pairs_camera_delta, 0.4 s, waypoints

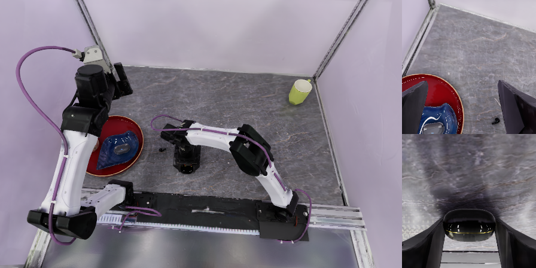R -60 147 961, -1 49 87, 100 5 -2, 54. L -291 -168 741, -17 -65 74, 97 -22 2, 78. Camera 919, 1 -50 -87

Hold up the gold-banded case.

R: position x=+0 y=+0 z=+0 grip=+18 | L: position x=+0 y=+0 z=+0 rotation rx=+0.1 ry=+0.0 rz=+0.0 grip=+1
